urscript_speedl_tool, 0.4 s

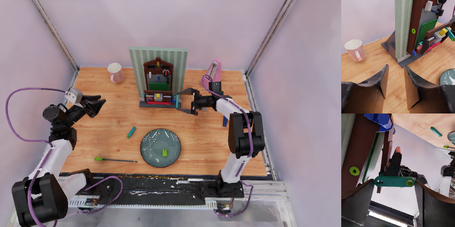R 63 748 506, -87 44 24, -3 43 -90, 74. L -295 661 457, 61 -4 79, 79 0 -61, 29. Camera 917, 2 86 50, 100 -2 0

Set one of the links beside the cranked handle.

speedl(in_tool([-0.003, 0.001, 0.006, 0.00, 0.00, 0.00]), a=5) # right
rq_move(156) # right
speedl(in_tool([0.000, 0.000, 0.000, 0.00, 0.00, 0.00]), a=5) # left
rq_move(169) # left
